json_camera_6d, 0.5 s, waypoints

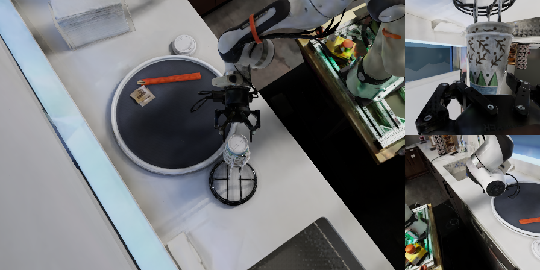R 108 22 1354, -1 99 -13, 100 1 0, 75. Camera 1495, 0 -30 -95
{"arm": {"position": [0.108, 0.022, 1.354], "rotation": [0.004, 0.130, 0.992, 1.000, 0.008, -0.005], "gripper": 0.075}}

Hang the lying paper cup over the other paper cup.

{"arm": {"position": [0.109, -0.033, 1.353], "rotation": [0.003, 0.130, 0.991, 1.000, 0.006, -0.004], "gripper": 0.084}}
